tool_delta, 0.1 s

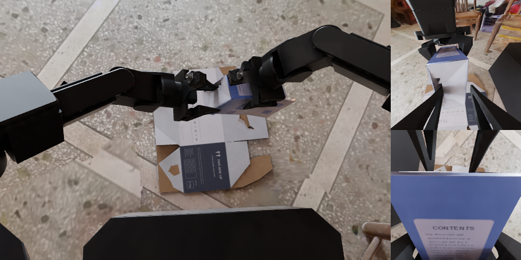R 143 644 248, -41 91 -9, -21 0 98, 64. L 65 619 224, 90 42 6, 5 2 -100, 51. Camera 950, 3 97 24, 100 -4 0

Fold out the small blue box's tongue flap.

R501500500500501499487 L500500500500500500501
